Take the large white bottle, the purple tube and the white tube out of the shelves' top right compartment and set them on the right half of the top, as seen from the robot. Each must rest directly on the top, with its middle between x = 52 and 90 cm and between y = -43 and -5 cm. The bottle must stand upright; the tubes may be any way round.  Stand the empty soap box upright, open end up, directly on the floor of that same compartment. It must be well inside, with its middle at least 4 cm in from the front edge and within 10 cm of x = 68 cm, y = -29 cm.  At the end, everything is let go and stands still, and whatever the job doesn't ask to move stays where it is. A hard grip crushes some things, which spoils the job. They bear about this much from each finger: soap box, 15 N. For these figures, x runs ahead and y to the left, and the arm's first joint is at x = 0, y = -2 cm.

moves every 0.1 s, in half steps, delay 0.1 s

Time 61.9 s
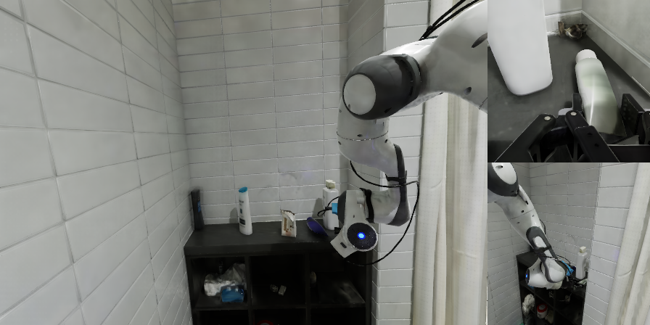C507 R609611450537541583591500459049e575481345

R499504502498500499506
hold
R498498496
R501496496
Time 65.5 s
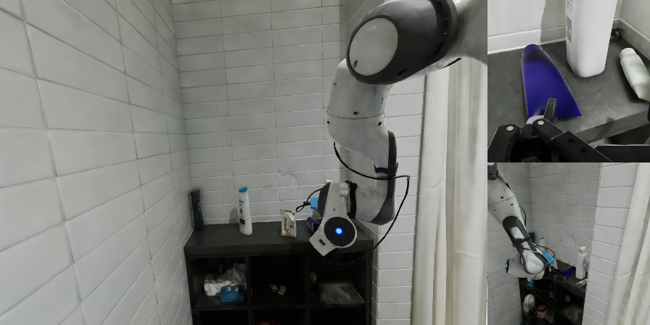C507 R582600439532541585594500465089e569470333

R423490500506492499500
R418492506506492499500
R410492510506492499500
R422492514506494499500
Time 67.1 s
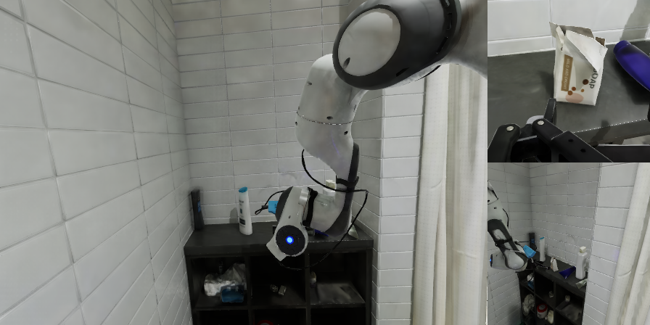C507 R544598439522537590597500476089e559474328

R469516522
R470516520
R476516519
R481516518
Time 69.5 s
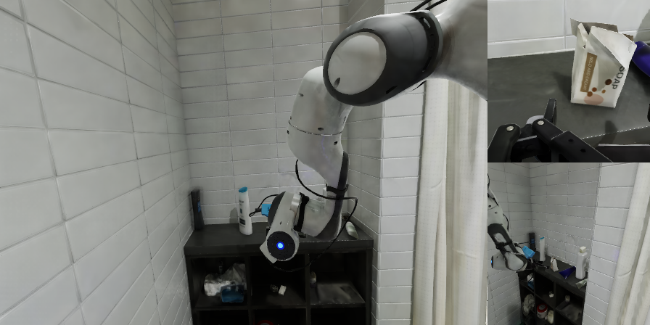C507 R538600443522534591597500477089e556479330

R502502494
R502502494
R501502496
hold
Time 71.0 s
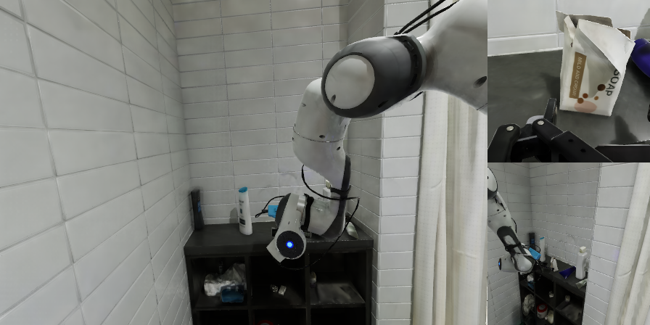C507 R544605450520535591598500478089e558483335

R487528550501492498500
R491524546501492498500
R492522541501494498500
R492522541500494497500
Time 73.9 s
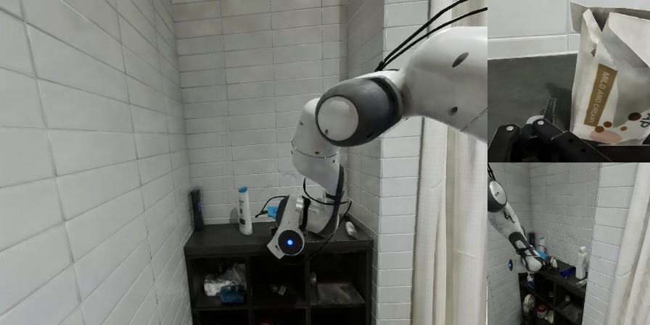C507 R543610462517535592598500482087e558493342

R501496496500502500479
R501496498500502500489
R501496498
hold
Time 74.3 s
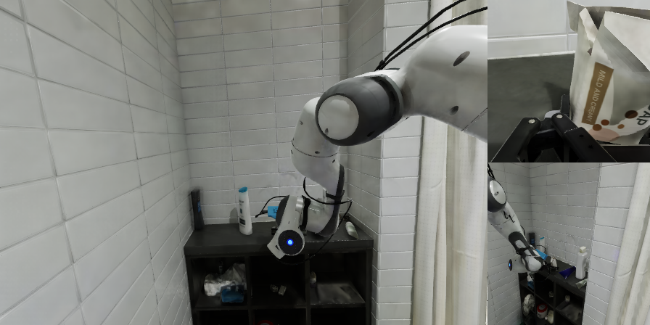C507 R543609462516535592598500482065e558492341

hold
hold
hold
hold
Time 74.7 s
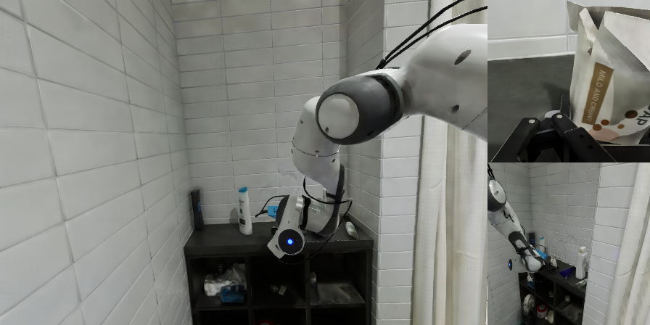C507 R543609462517535592598500482065e558492341

hold
hold
R500478500
R500456500
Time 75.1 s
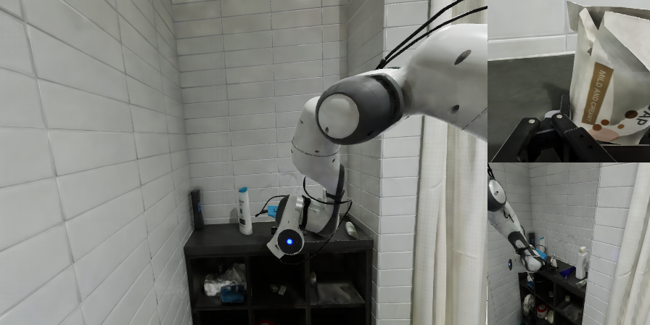C507 R543609462517535592598501482065e558491341

R500458500
R501466498
R504482498
R505496496
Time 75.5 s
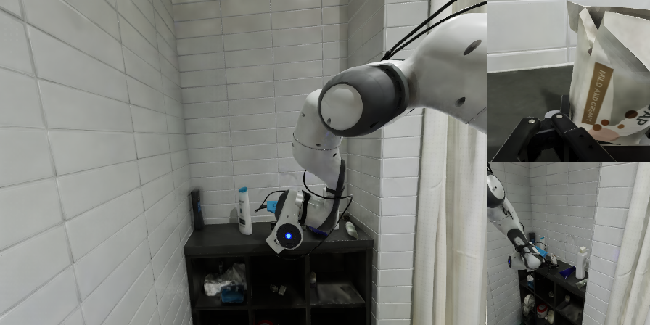C507 R543604462517534592598501481065e559489340

R504502498
hold
hold
hold
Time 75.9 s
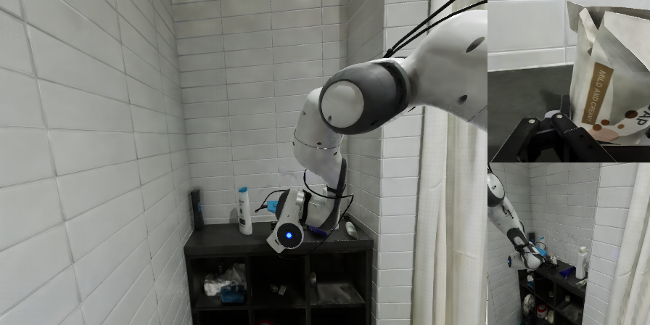C507 R544604462518534592598500481065e559488340

hold
R513492482
R526488462
R538482439
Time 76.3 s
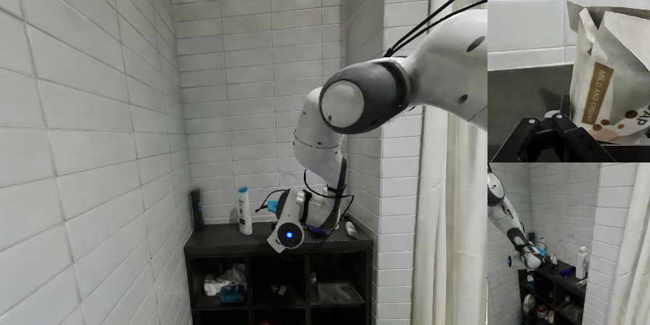C507 R544604461518535592598499481065e559487339

R547474423
R552466414
R538468433505498504500
R539466432506498505500
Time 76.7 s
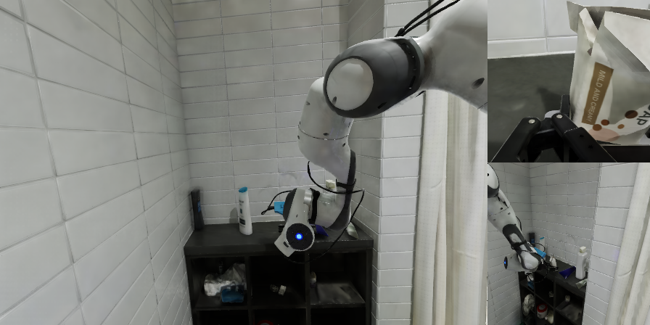C507 R551603452519537591598497480065e560481336

R540466430506498505500
R545466424508496503500
R537470438508496503500
R540480437509496504500
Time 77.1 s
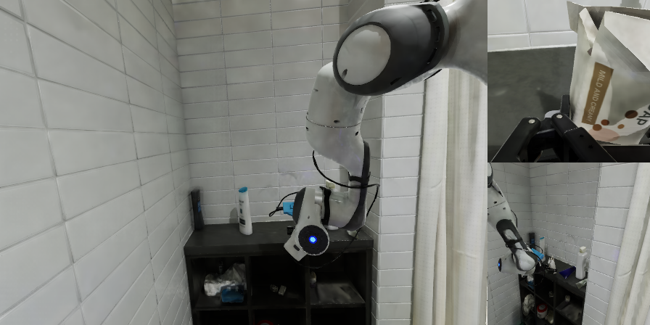C507 R558600441521537590598497479065e562474331

R541490438508496506500
R549500434508496506500
R537500450506496505500
R533518462506496505500
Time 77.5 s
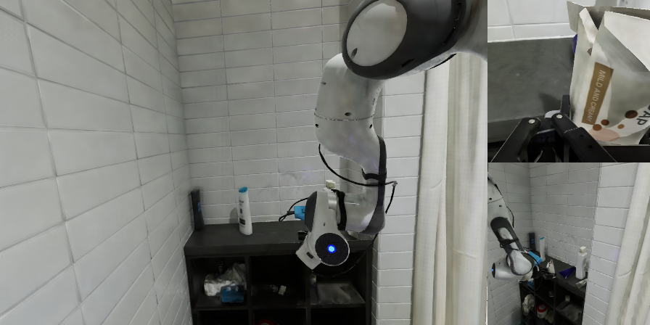C507 R566601431522537590597497478065e564470328

R526536475508494506500
R528554479508494506500
R520550490509494504500
R516568499509494504500
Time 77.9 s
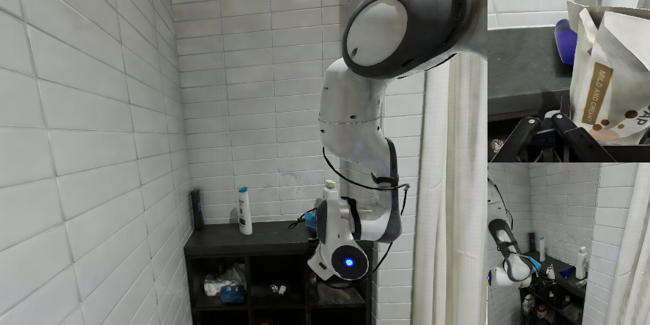C507 R573606425522537590597497477065e563471329

R511580508508494506500
R508596513508494506500
R501584518505494506500
R500592523505494506500e485586554
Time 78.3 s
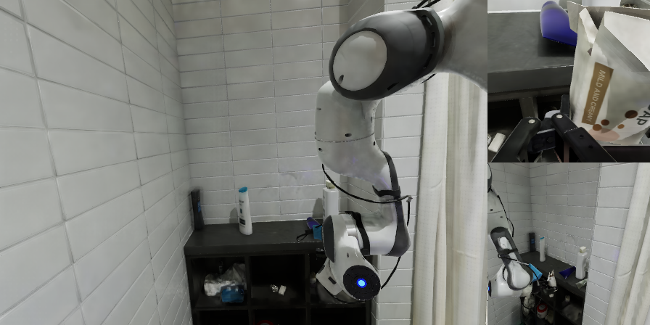C507 R578614422523536590597496476065e560477332

R502598524505494506500
R508606523506494509500
R503594522506494509500
R504600521506494509500
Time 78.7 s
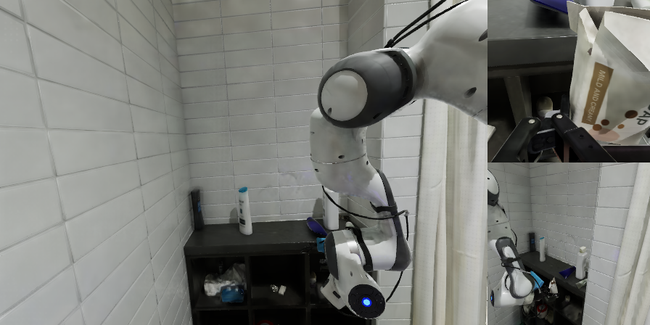C507 R581625422524536590597496476065e557487337

R503604520506494509500
R506612519506494509500
R501596518504494508500
R504602518504494508500
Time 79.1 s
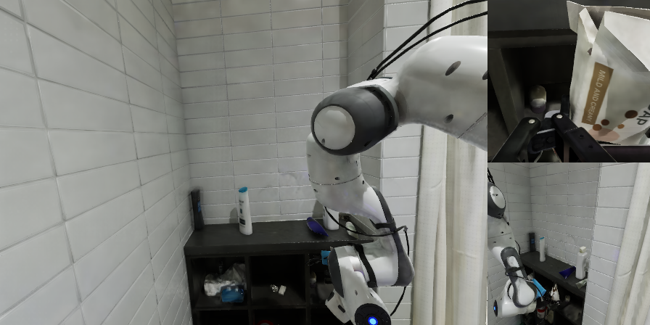C507 R585636423524535590597495476065e556497342

R504606518503496510500
R507614518504496511500
R504600515504496511500
R506602522504494511500
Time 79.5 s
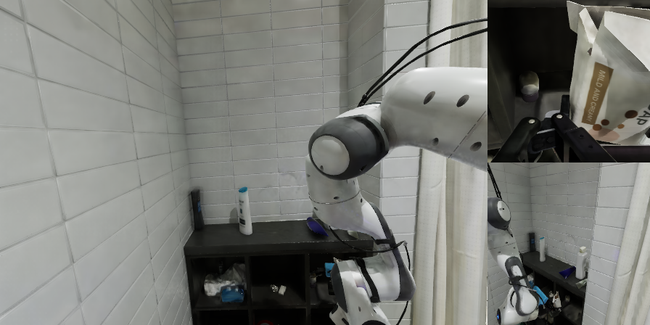C507 R588647423525535590597495475065e556508345

R507606530504494511500
R508612539504494511500
R505598534504496511500
R504594548504496511500
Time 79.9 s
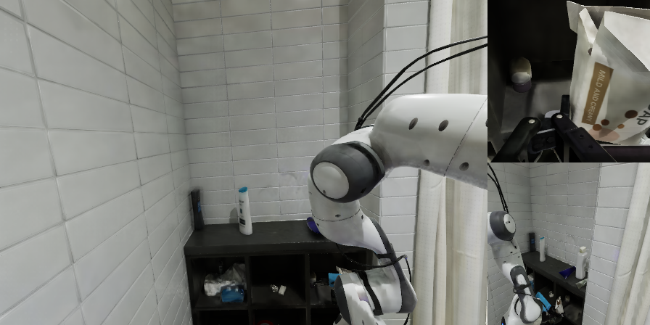C507 R592658426525535590597495475065e558519348

R503590562504496511500
R502588574503496510500
R504580588500496510500e570584533
R505572596500496507500e576580532
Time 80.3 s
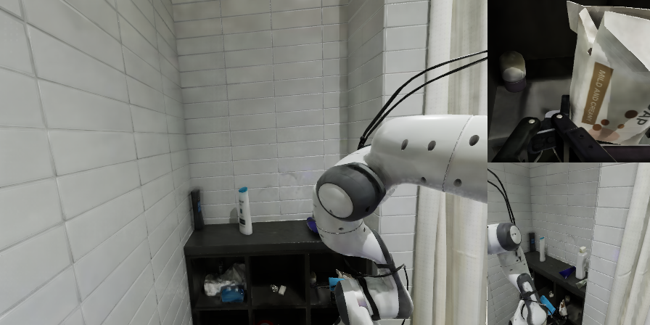C507 R594666433525533591597497475065e562528351

R503562592498496506500
R502554594498496506500
R497552590498494506500
R494550585499494504500
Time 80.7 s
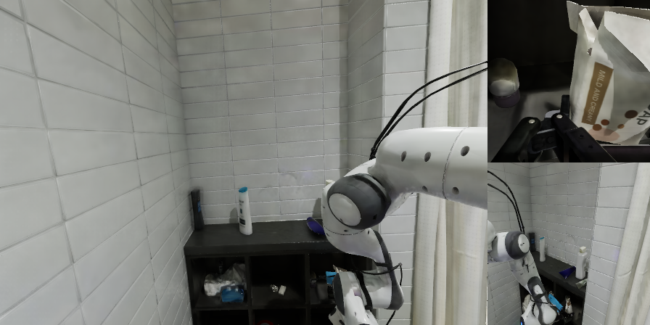C507 R596670446525534591597498474065e570535354

R493546562499494504500
R494550551499494504500e557564508
R494552541499494504500e556566505
R494554538501494506500
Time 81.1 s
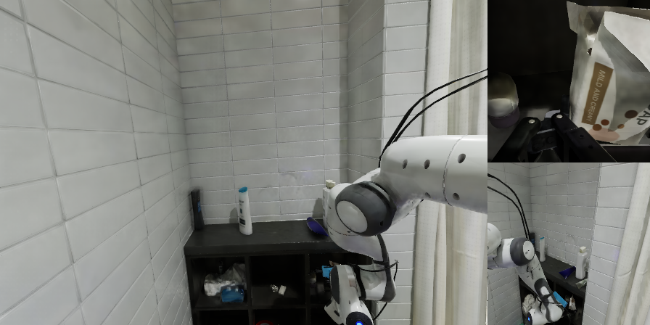C507 R596672456524534591597498475065e575540356

R496550535501496506500
R496546529501496506500
R493546520501496506500
R492546514499496504500
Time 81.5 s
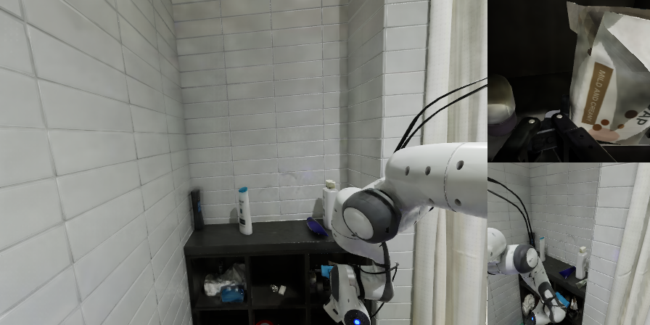C507 R597675460524534591597498475065e579545356

R493548510
R494548508
R496546505
R498540503e538542496
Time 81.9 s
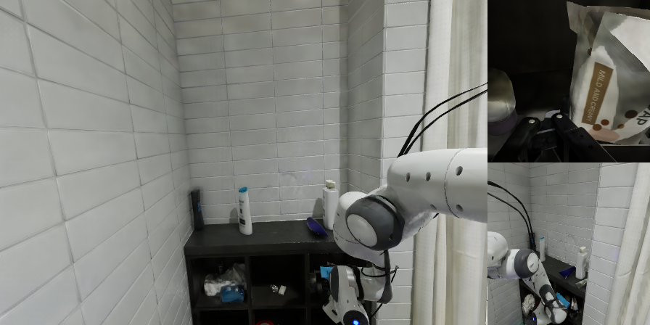C507 R596678462523535591597498476065e581548356

R497534500e535536496
R496528502
R498522503
R496522502504496505524
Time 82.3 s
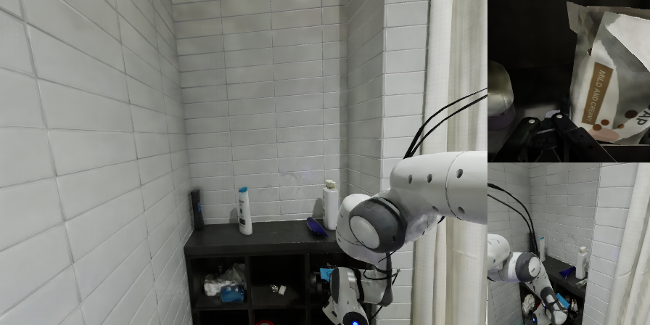C507 R596680462524535591597498476065e583550356

R494522501504496505524
R498520499502498504521
R501514498503500502512
R500506500
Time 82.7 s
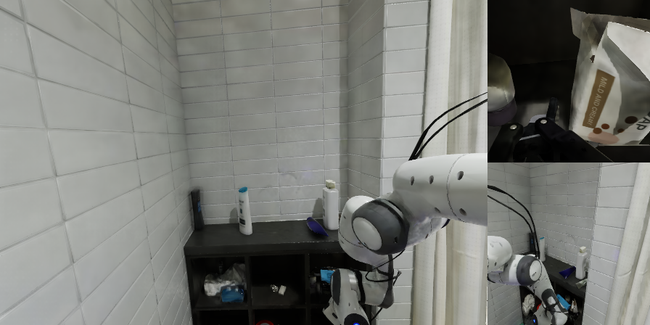C507 R596682462522536591597499477087e585552355

hold
R496498502
R497496500
R500496500
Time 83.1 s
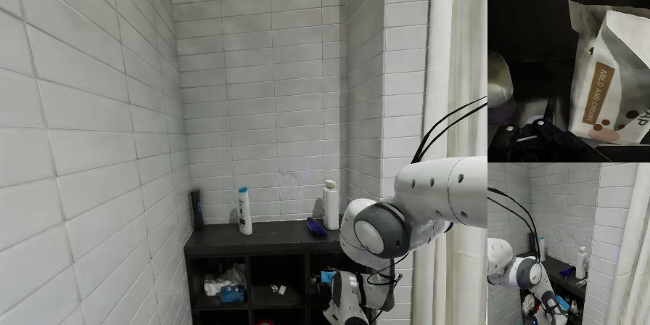C507 R596683462522535591597500477089e586554355

hold
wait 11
R500496500
R499496502
R497496500
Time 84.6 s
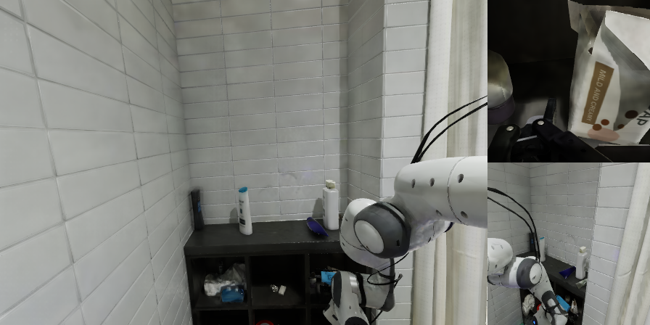C507 R596683462522535591597500477089e586554355

hold
hold
hold
hold
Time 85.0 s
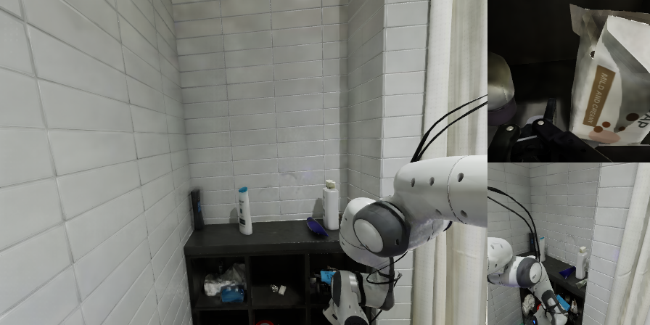C507 R596682462522535591597499477089e586553355

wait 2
R497498480
R492494461
R485490436
R479484422
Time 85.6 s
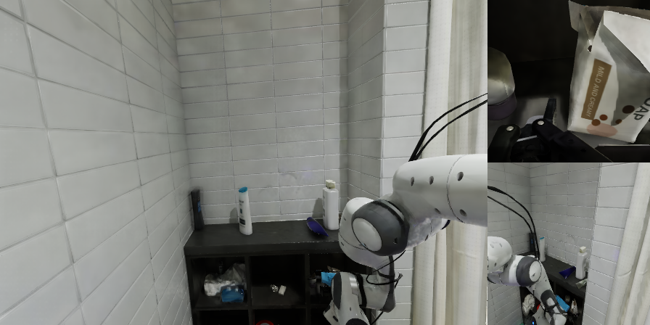C507 R596682459522534591597499477089e584552355

R475476409
R477468403
R481466406
R482462404
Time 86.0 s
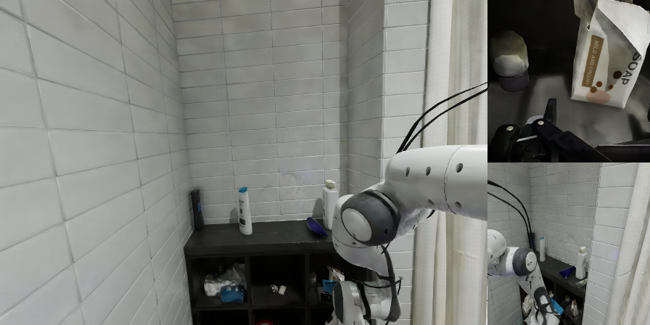C507 R592681448520534592598499479089e577545355

R483460402
R485462406499506502500
R488468429499506502500
R488472439499506502500
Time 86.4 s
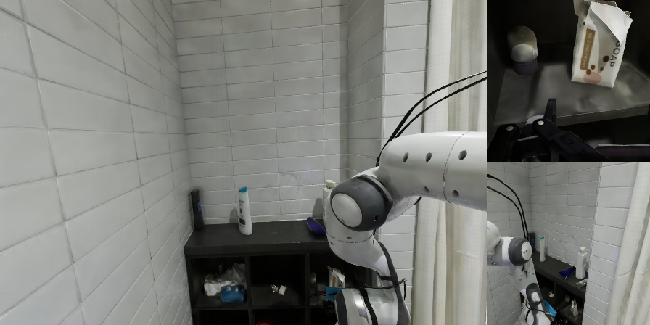C507 R589677435519534592598499480089e571537355

R490476450499506502500
R494478455500508500500
R493482460502508501500
R492486467502506501500e500480503
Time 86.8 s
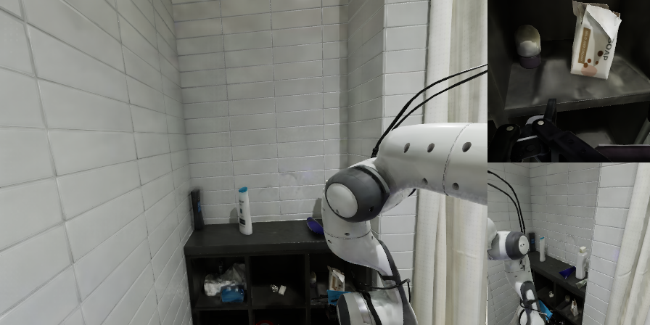C507 R588674427519535592598499480089e568532354

R492488474502506501500e503484502
R494490478502506501500
R494492481499506502500
R495492484499506502500
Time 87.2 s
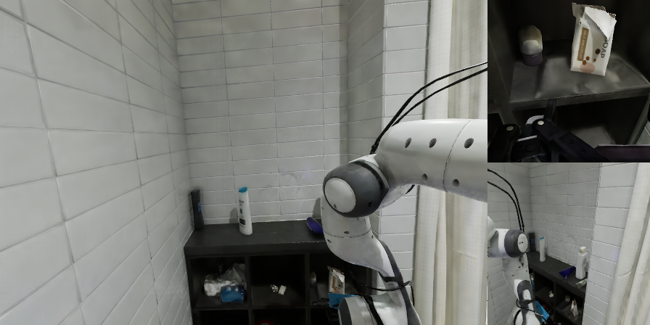C507 R587672423519534592598499480089e567530354

R494492485500506503500
R494494491502506501500
R495498496502506501500
R496500499502506501500
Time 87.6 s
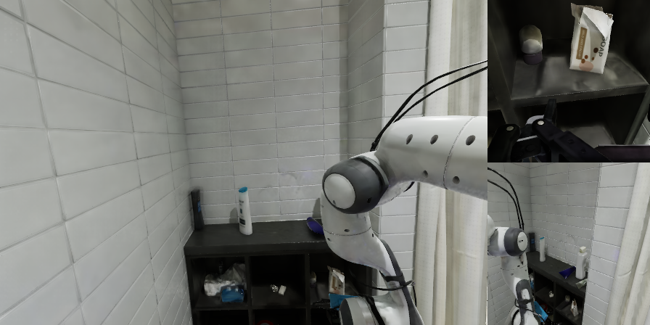C507 R587671421519535592598499480089e567529354

R496500502502506501500
R496500502502506501500
R496500502502506501500
R496502502
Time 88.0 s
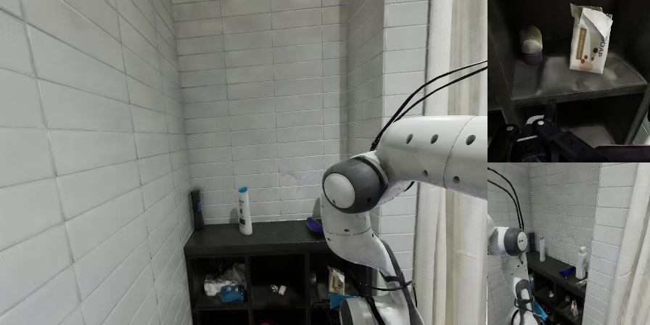C507 R587671421520535592598500479089e567529354

R498502503
R500504503
R502504504
R502504504
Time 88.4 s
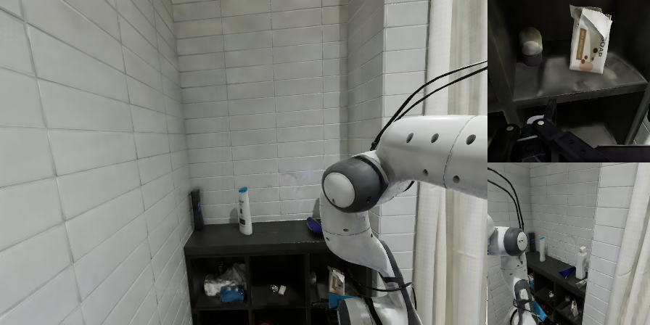C507 R586671420521534592597501477089e566528354

R502504504
R503504502
R502506501
R503506500
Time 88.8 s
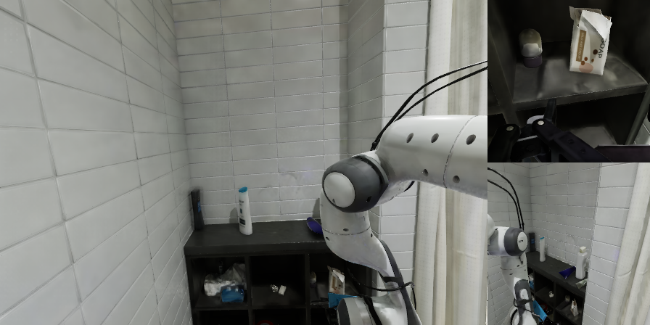C507 R586670421521534592597501477089e567528354

R500506500
R500506500
R498504499
R498504499
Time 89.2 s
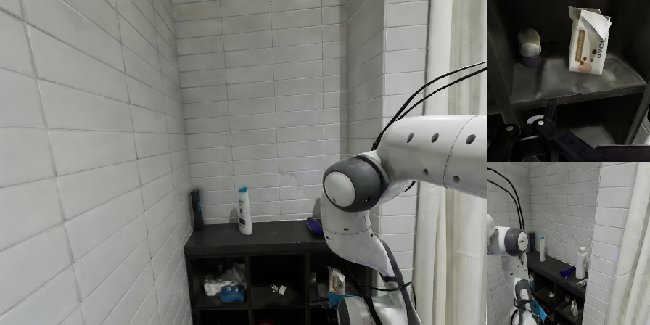C507 R586670421522534591597500477089e567528354

R498504499
hold
hold
hold
hold
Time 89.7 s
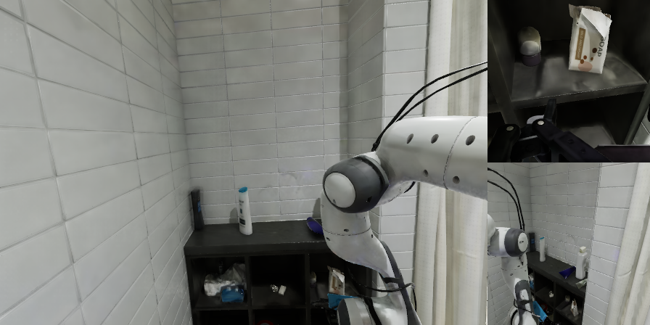C507 R586671421522534591597500477089e567529354

hold
hold
hold
hold
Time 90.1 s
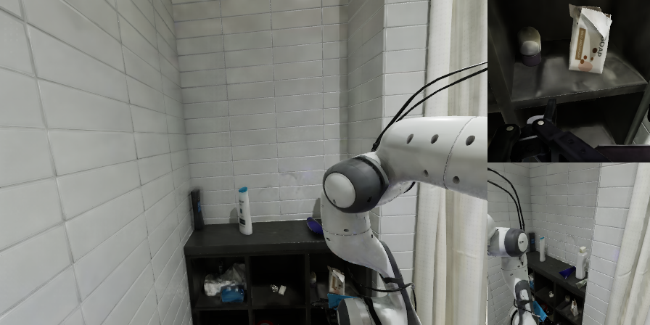C507 R586671421522534591597500477089e567529354

hold
hold
hold
hold
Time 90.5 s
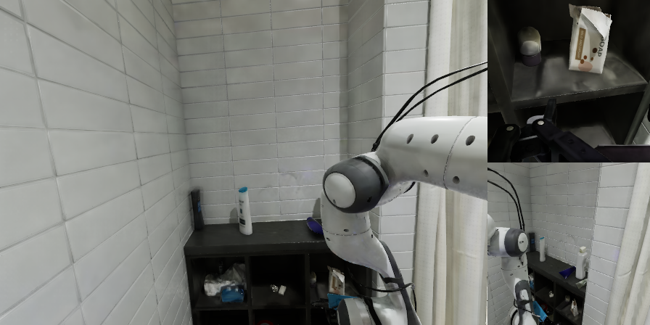C507 R586671421522534591597500477089e567529354

done
